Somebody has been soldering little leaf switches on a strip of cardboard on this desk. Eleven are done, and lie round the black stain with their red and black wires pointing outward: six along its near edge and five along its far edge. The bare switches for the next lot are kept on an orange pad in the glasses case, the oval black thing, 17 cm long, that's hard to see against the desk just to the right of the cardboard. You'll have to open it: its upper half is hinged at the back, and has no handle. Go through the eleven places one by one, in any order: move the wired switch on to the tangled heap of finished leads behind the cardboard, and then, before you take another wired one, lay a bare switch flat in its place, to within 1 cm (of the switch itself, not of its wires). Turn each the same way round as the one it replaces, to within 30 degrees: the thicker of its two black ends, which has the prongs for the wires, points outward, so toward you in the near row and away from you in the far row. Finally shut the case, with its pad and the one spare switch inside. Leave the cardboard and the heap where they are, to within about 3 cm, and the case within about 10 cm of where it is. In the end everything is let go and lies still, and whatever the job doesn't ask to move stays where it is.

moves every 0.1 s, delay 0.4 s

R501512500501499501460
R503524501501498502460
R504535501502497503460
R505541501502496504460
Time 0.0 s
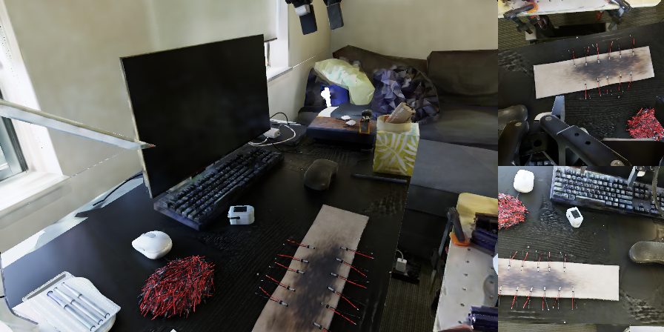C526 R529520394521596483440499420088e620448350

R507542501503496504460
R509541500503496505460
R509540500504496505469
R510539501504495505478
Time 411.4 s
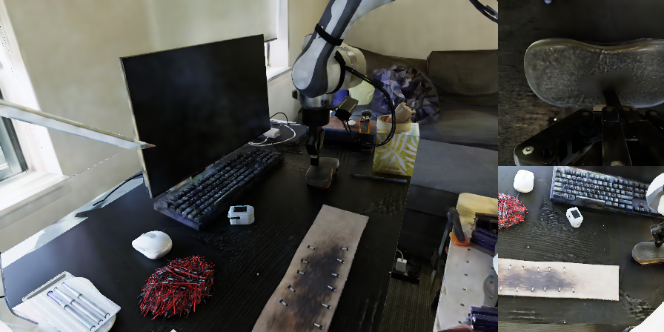C526 R542616475502600497461498408000e585469403

R511502493503500501500
R511503493503500501500
R512503493
R512503493
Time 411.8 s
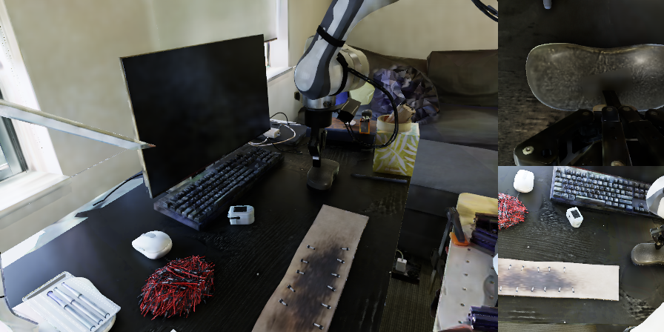C526 R543616474501600497461498408000e585469403

R512503493
R512503493
R512503493
R512503493
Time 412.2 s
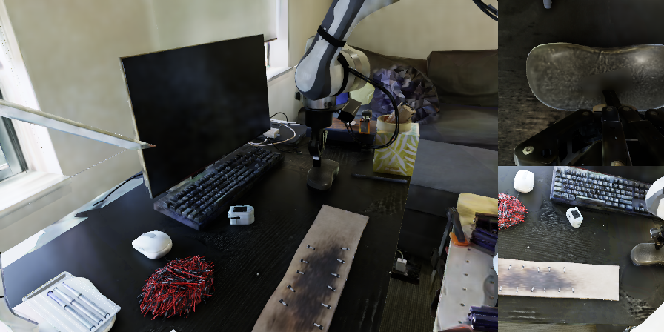C526 R543616474501600498461499408000e585469403

R511503493
R510503494
R508503495
R506503496
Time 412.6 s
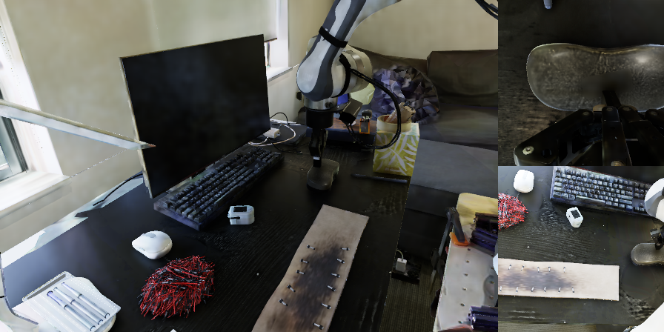C526 R544616474500600500461500408000e586468403

R505503497
R504503497
R504503497
R503503498
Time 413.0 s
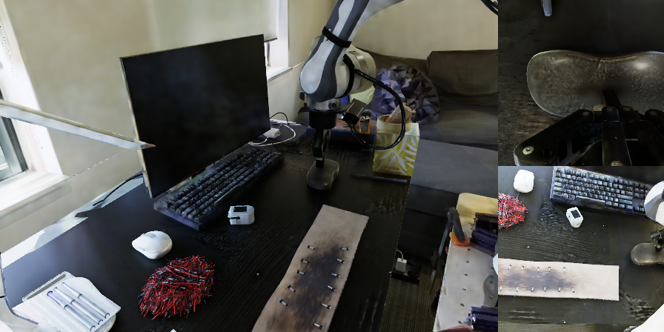C526 R545616473500600501461500408000e586468402

R503503498
R503503498
R503503498
R503503498
R503503498
R503503498
R503503498
R503500498
R503497498
R503489498
R502481498
R503467492499499499540
R503452487500499500540
R502440483500499500540
R504434479500499500540
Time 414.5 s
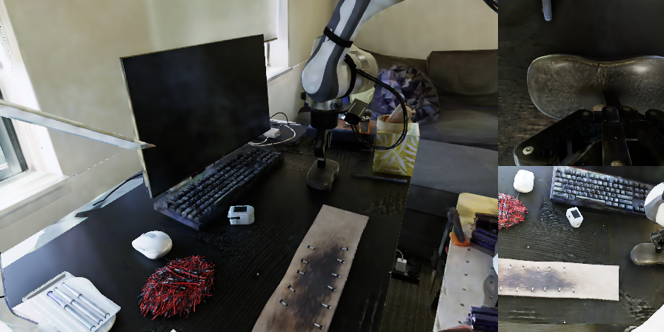C526 R547616473500600500461500408000e587466401

R504432477500500500540
R504433475500500500540
R504435475501500500540
R504436474501500500540
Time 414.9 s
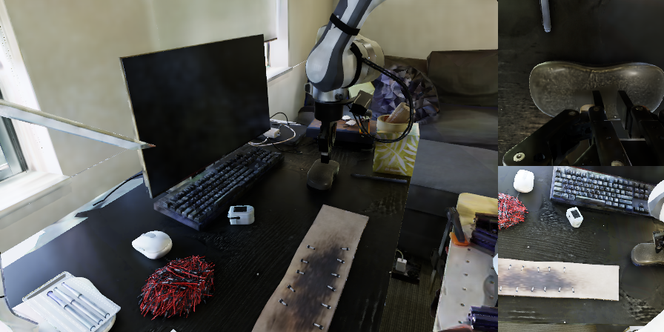C526 R549606469500600500461500408029e591461394

R501451481501500500533
R498466488501500499525
R496479494501500499516
R494487498501500499508
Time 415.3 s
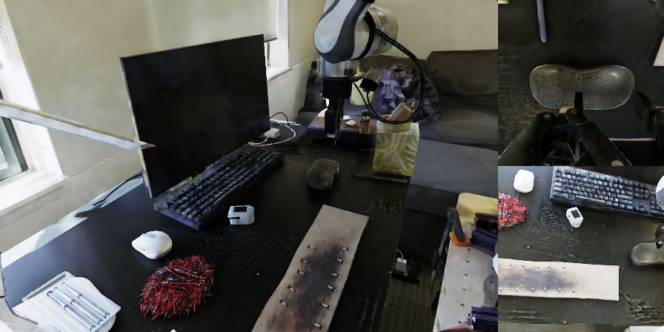C526 R552591463500600499461499408063e598454382

R493489500
R493489502
R493489503
R495490503
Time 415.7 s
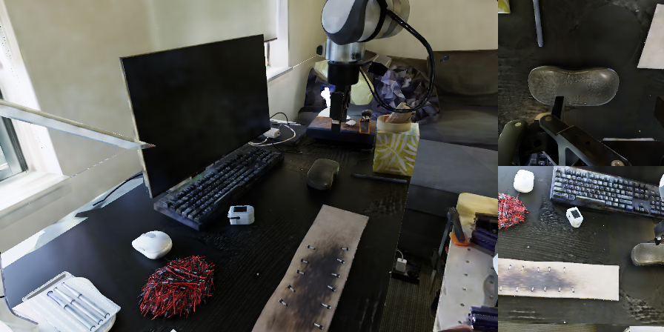C526 R553585459500600499462499408087e602451375

R497493503
R498496503
R499500502
R500502502
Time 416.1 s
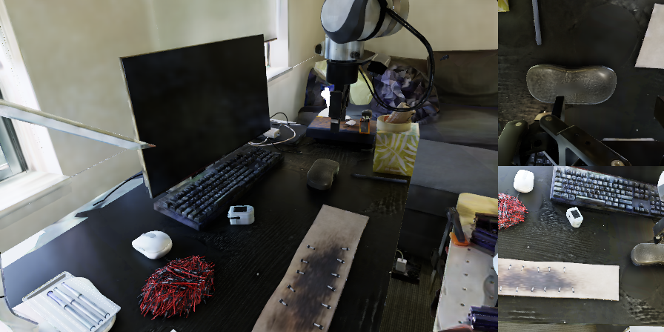C526 R552583459500600500462500407087e602450374

R500502501
R500503501
R500502501
R500502501
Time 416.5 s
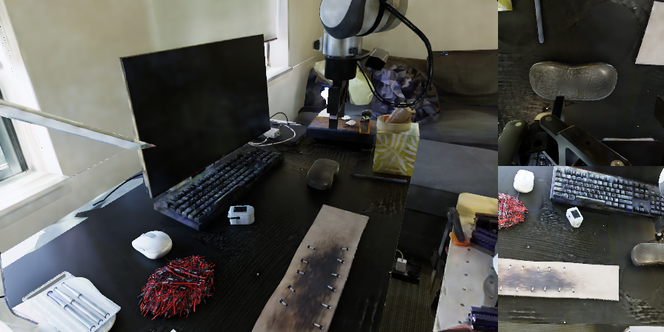C526 R551581459500600501462501408087e603450374

R500502501
R500502501
R500502501
R500501502
R499501502
R500500501
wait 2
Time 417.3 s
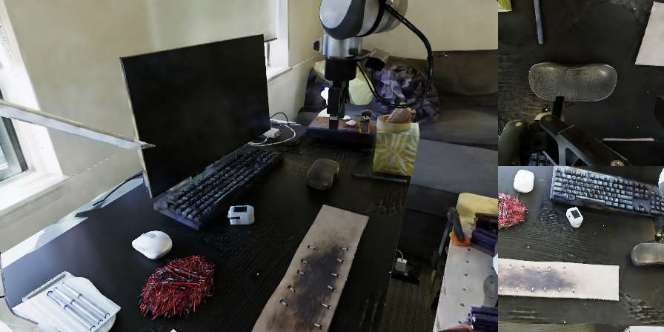C526 R551582459501600500462500408087e602450374

hold
hold
hold
hold
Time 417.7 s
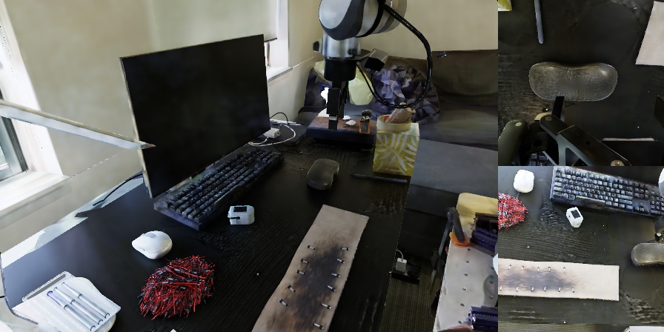C526 R551582460501600500462500408087e602450374

hold
hold
hold
hold
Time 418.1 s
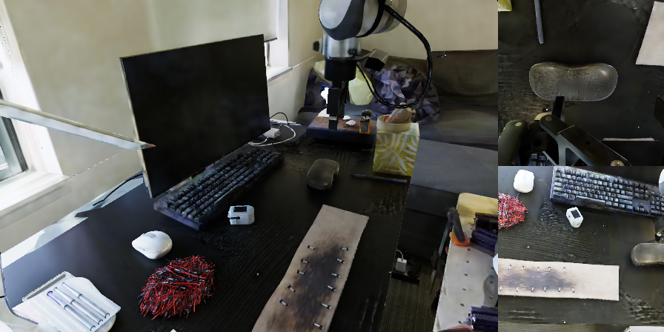C526 R551582460501600500462500408087e602450374

hold
hold
hold
hold
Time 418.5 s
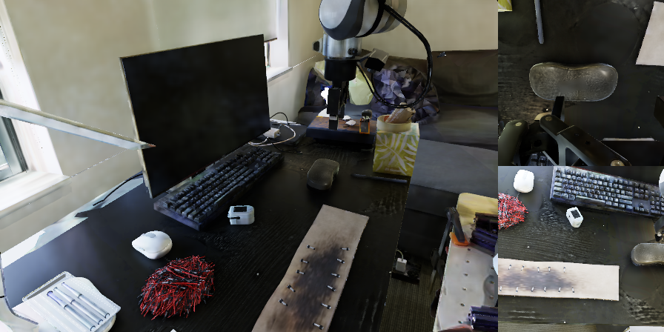C526 R552582460501600500462500408087e602450374

done
